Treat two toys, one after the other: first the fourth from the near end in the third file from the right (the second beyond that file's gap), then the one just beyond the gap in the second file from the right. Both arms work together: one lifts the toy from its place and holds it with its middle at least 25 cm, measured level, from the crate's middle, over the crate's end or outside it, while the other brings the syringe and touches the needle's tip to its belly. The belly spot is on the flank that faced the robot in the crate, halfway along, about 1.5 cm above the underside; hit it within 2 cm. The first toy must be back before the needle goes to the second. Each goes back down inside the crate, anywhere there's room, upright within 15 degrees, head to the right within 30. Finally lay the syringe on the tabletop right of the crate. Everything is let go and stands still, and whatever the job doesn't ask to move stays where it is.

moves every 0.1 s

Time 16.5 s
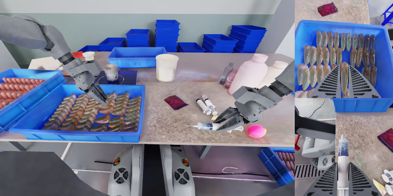C538 R579610338451587506508498600032e631542250 L445598371541591502508499400023e395484294 E500539

R479482498498507501490 L537467504501488499490
R478488500498507501490 L537484504501488500490
R477490502499507501490 L537495501500488500490
R486493502500505500490 L523497499500493500490
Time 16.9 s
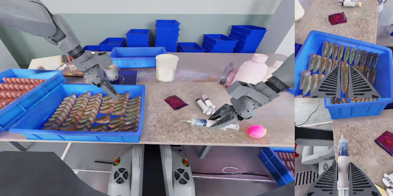C538 R571606338451587509517500599032e631540250 L459592373541591510524500403023e396478292 E500539

R486494503500505500490 L523499499499493501490
R481494504499507501490 L532498502500490500490e512491508
R477493504499508501490 L538500499499489500490
R486495502500504500490 L522501498499493501490
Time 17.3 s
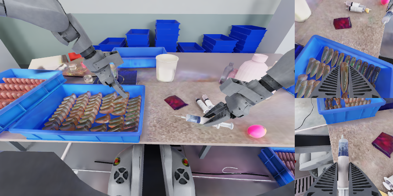C538 R565604340452587513526500597032e631539251 L469591374540590516537500407023e400476294 E500539

R486495502500504500490 L522502498499493501490
R481495504500507500490 L531501499499490500490
R478494505500508500490e499499514 L537502498499489501490
R488495503500504500490e498507511 L522504497499494501490
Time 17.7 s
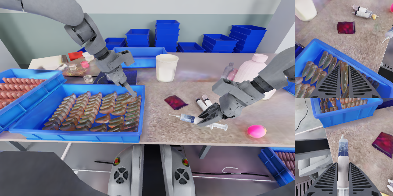C538 R559604340454587516533501594032e631538254 L481591375537590521549500413023e405474298 E500539

R486487508502505500490 L522504497499494501490
R482490508501507500490 L531501499500489500490
R481491506500507500490 L535501500500489500490
R490489509502504499490e494516518 L523502498499494501490
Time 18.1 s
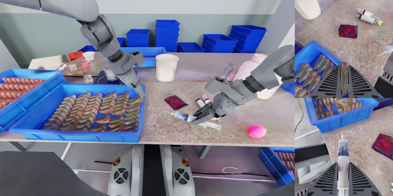C538 R552603342455587519542501591032e631537260 L492592375534591525561500421023e411473303 E500539

R491487510503504499490e491528519 L520501499500495500490
R484490507501504501490 L520499501500494500490
R486492504501503501490 L520500500500495500490
R490490505501503501490 L517500500500496500490
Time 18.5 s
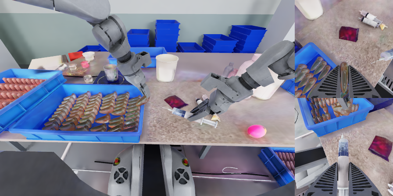C538 R548600345457587523546499589032e628544266 L499592375531591528567500426023e417472306 E500539

R491495501 L514499499500497500490
R492496501500502501490 L512499500500497499490
R494496500 L510499500
R494498498e500497504 L508499500500498500490
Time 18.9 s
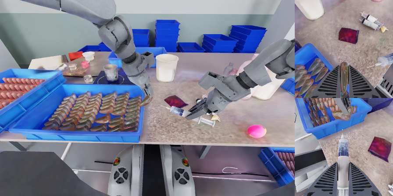C538 R546599345457587525549499587032e626547269 L502592375530591529569500428023e419472307 E500539

R495498499499501500490e501494505 L508499500
R497497501 L508498500500498499490
R498496503501502500490 L508498499
R497498500 L507499499
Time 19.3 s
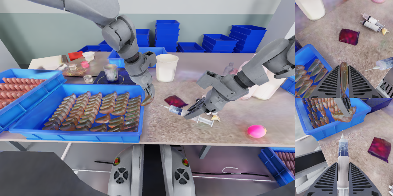C538 R545599346457587525550499587032e626546271 L504592376530591530571500430023e421471308 E500539

R498499498 L505500498
R499500497e502494500 L503499498
R499500497e502494500 L502499499
L502499499
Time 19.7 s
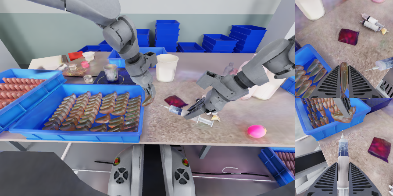C538 R544599346457587526551499586032e627545270 L505592376530591530571500430023e422471308 E500539

R499499498 L502499499
R499500498 L502499499
hold
hold
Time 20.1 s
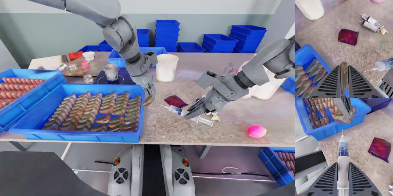C538 R544599345457587526550499586032e627545270 L505592375530591530571500430023e422471308 E500539

hold
hold
hold
R491501505
R483502509
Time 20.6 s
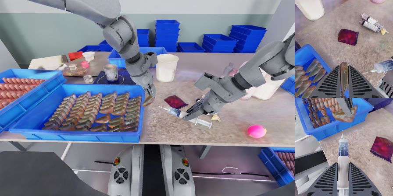C538 R543600345457587524550501586032e626545272 L505592375530591530571500430023e422471308 E500539

R486495512
R490492515
R489497511e496493515
R489496511
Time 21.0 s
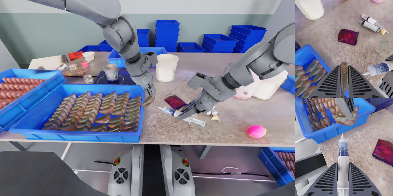C538 R537601348457587524550501586032e624544278 L505592375530591530571500430023e422471308 E500539

R491493513
R494497506
R496498504
R496499504e502489505
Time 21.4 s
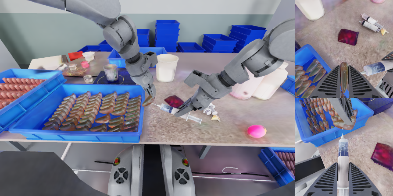C538 R534601350457587524550501587032e623544281 L505592375530591530571500430023e422471308 E500539

R496498504e502487505
R498492510
R497495508
R495499504
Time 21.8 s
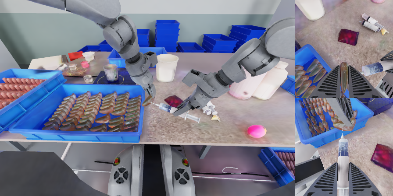C538 R533600352457587525551500586032e623541283 L505592376530591530571500430023e422471308 E500539

R496499502e501490504
R498498502e503488502
R501492508
R500496505
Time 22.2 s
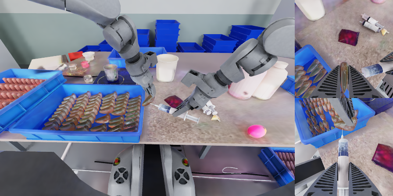C538 R532600351457587525550500586032e624539283 L505592376530590530572500430023e421471308 E500539

R500498503
R500498503
R500498503
R499498503
R499499502
R500499502
R500499502
R500499502
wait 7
R505499498 L486500498499505500490
R511498495 L471500497499510500490
R516500494 L461500498500510501490
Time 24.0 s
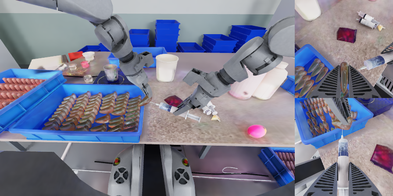C538 R534599351456586526550499586032e626537281 L499592375533591526564499423023e416472306 E500539

R517503491 L460500499500510501490
R517502491 L460499499500511500490
R517502491 L461500500500511500490
R518502491 L462499500500511500490
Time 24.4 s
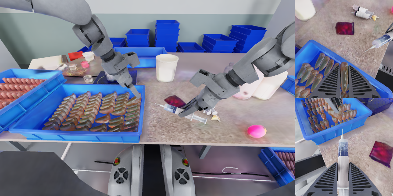C538 R539598348456586526550500586032e629533273 L484592373537591520550499413023e406474300 E500539

R518502490 L461499499501511500490
R517502491 L463498501501510500490
R511504493 L465497501501510499490
R506515487496500499490 L464496503501511499490
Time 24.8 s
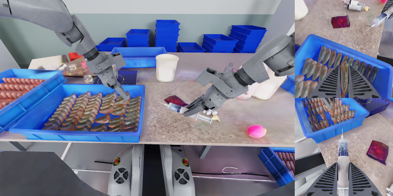C538 R543596347456586528550498586031e631530268 L471593372539591514536499407023e400476295 E500539

R504511491496500499490 L464497503501511499490
R504505497 L464497503502511500490
R502503498 L462498502501511500490
R503502498 L464497502501511499490
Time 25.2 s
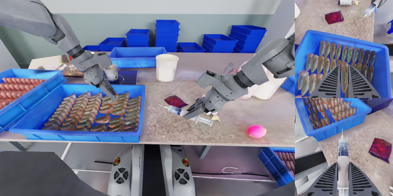C538 R544598346457587525550500586031e631532268 L455592371541591506518499402023e395479292 E500539

R502502499 L465506503501510499490
L466516502501510500490
L471519500501508501490
L482526500500505500490
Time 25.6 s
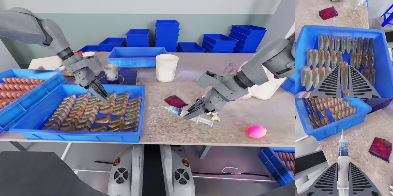C538 R544599345457587525550500586031e631532268 L444596371542591502505500400023e394484293 E500539

L490534500
L492533500
L495530500
Re498508499 L496528501
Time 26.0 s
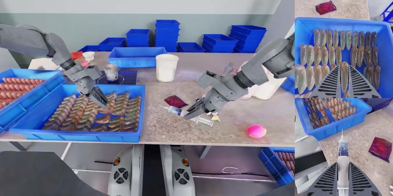C538 R544599345457587525550500586031e631532268 L443606371543590501504499400023e394488296 E500539

Re498509500 L497526501e506506510
R499505495 L497522501e506505509
L499512503
R500498502 L499510503
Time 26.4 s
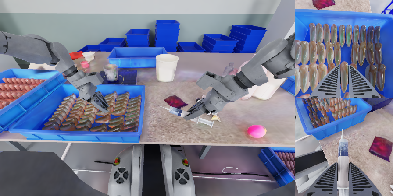C538 R544599345457587524550500586031e631534268 L442615370542591500504499400023e396491299 E500539

R499498501 L499510503
L499510502
Re498508500 L499506502
Re498509500 L499505503
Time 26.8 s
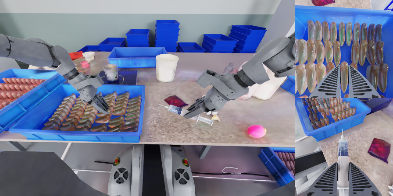C538 R544598346457587525550500587031e630534269 L442618370542591500504498400023e397492300 E500539

R500504497 L499506503
L499507503
R501498502 L499506503
R501498502 L499506503
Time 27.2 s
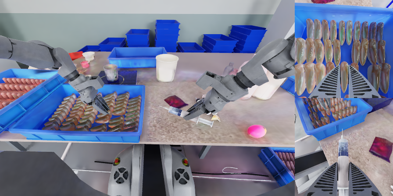C538 R544599345457587525550500587031e630535269 L442620370542591500504499400023e397493301 E500539

R501499502 L499504503
L499502502
L499501503
L499501503
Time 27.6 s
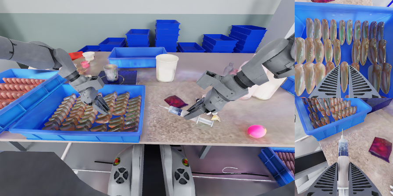C538 R544599345457587525550500586031e630536269 L442620370542591500504499400023e397493301 E500539

L499501502
L499501502
L499501501
hold
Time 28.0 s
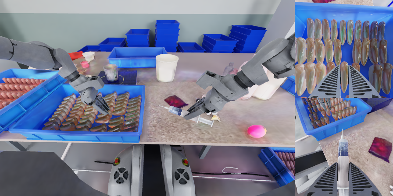C538 R544599345457587525550500586031e630536269 L442620371542591501504499400022e397493301 E500539

L499500501501500500514
L499500500500500500506
L499501499500501501505
hold
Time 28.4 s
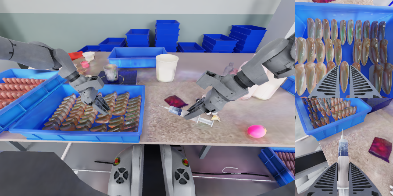C538 R544599345457587525550500586031e630536269 L442620371542591501504500400028e397493301 E500539

hold
hold
L500484500
L500469500
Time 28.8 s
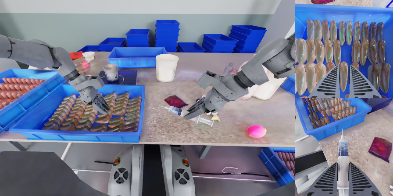C538 R544599345457587525550500586031e630536269 L442619371542591501503499400028e397492300 E500539

L508458505500499500507
L516456508500499500507
L527471511501499499512
L531489511501499500509
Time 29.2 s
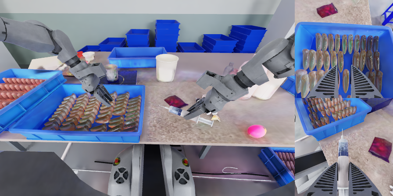C538 R544599345457587525550500586031e630536269 L449604374542591502504500400039e398485299 E500539

L528499509500499500505
L522501506
L515507504499499500505
L510511503500499500505
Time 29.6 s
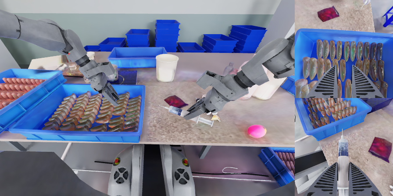C538 R544599345457587525550500586031e630536269 L457605376542591502505500400043e402485302 E500539

L508512502
L508509502
L507507501
L505506502
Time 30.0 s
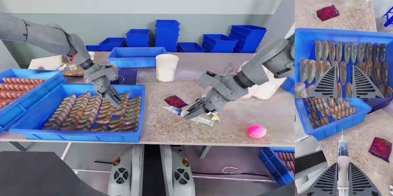C538 R544599345457587525550500586031e630536269 L460608376542591502505500400045e404486304 E500539

L504505502
L504505502
L504505502
L504505502
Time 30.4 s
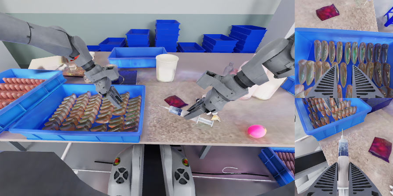C538 R544599345457587525550500586031e630536269 L461610377542591502505500400045e404487305 E500539

L503503502
L502501501
hold
hold
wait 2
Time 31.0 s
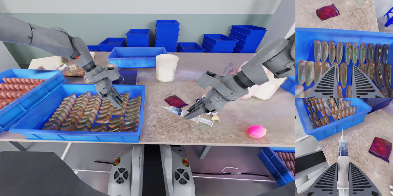C538 R544599345457587525550500586031e630536269 L461611377542591502505500400045e405487306 E500539

hold
hold
hold
L500505501500499500483
L501509501500500500483
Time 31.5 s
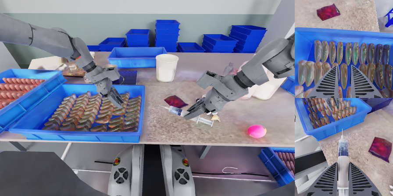C538 R544599345457587525550500586031e630536269 L462612377542591502506500400031e405488306 E500539

L501512500499501500492
L501513501
L500513500
L500511499
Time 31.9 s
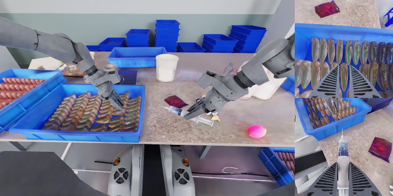C538 R544599345457587525550500586031e630536269 L462616377542591501505499400026e406490308 E500539

L500508500
L500505500
L500504501
L500505501
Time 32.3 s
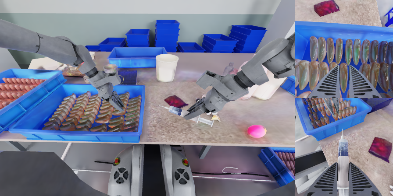C538 R544599345457587525550500586031e630536269 L462618377542591501505499400026e406491309 E500539

L500506501
L499506500
L499504501
L499502501
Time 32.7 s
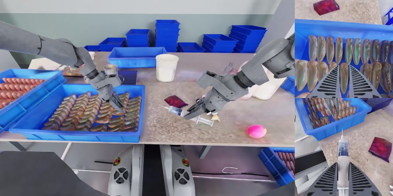C538 R544599345457587525550500586031e630536269 L462620377543590501505499400026e407492309 E500539

hold
hold
hold
L500501501501500501473
L500501501501500501473
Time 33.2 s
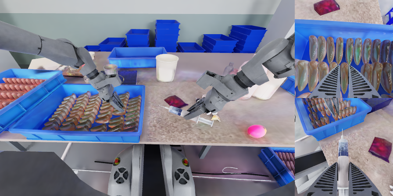C538 R544599345457587525550500586031e630536269 L462620378542591502505500400023e407492309 E500539

L499500499500500500478
L498500499500500500478
L499500499500500500478
L499485499
L500470500
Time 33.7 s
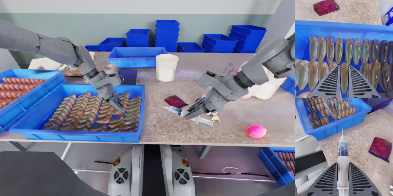C538 R544599345457587525550500586031e630536269 L462617377542591502505500400023e406490308 E500539

L501454502
L501445502
L512445502500494499490
L523449502501489499490
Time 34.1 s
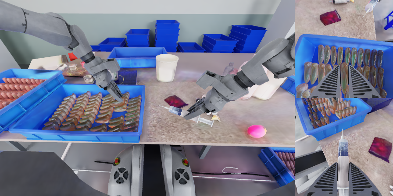C538 R544599345457587525550500586031e630536269 L465598377542591503510499401023e405481303 E500539

L531467500501486500490
L534482500501484500490
L521495498500490501490
L522499496499489501490
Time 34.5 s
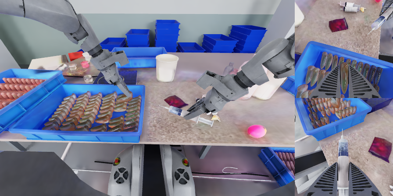C538 R544599345457587525550500586031e630536269 L476592378541591512529500404023e406475300 E500539

L531499498500484500490
L522502495499490501490
L520504495499490501490
L530502498500485500490
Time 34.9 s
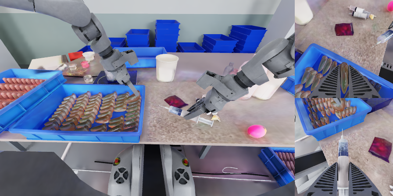C538 R544599345457587525550500586031e630536269 L486591378538590520547500412023e409474302 E500539

L522503495499491501490
L518504494499492501490
L522502498500489500490
L523502497500489500490
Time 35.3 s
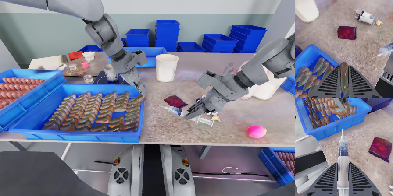C538 R544599345457587525550500586031e630536269 L495591377534591525560500420023e414473305 E500539

L515502498499494500490
L513500498500496500490
L513500499500494500490
L514500499500495500490
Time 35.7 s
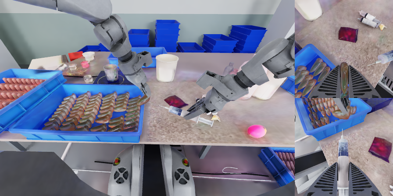C538 R544599345457587525550500586031e630536269 L499592376532591527565500424023e417473306 E500539

L512500499500496500490
L509499500500496499490
L508499500500497499490
L508500499500497500490
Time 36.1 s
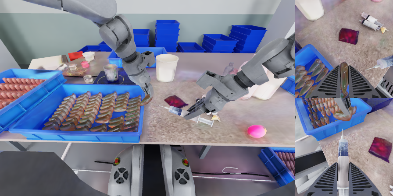C538 R544599345457587525550500586031e630536269 L502592376530591529569500428023e420472307 E500539

L508500498
L508500499500498500490
L506500499
L504500499
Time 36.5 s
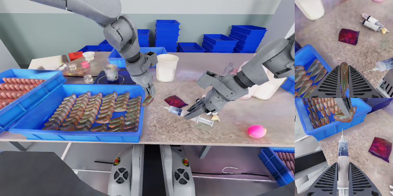C538 R544599345457587525550500586031e630536269 L504592376529591530571501430023e422472308 E500539

L503500499
L502500499
L502499499
hold
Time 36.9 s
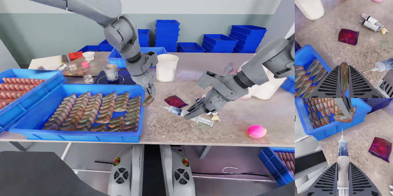C538 R544599345457587525550500586031e630536270 L505592376529591530571500430023e422472308 E500539

hold
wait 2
R490499505
R482499509
R484496510
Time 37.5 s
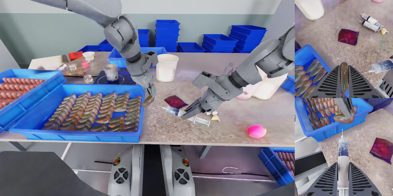C538 R540599347457587524550501586031e627541275 L505592376529591530571500430023e422472308 E500539

R486495510e493504516
R488497510e494499515
R487493509
R489494509
